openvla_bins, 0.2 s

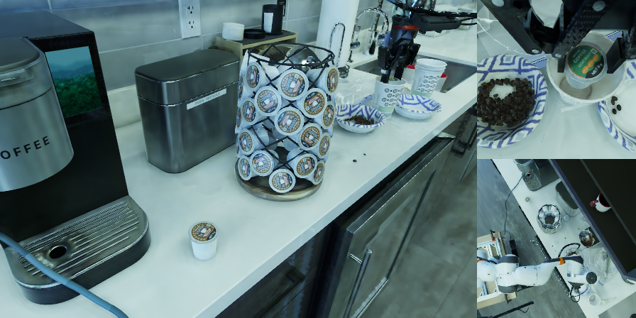R 448 -238 944, -3 85 52, 89 -22 40, 50. Camera 426, 2 -84 -54

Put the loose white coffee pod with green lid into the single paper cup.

128 132 130 128 128 128 139
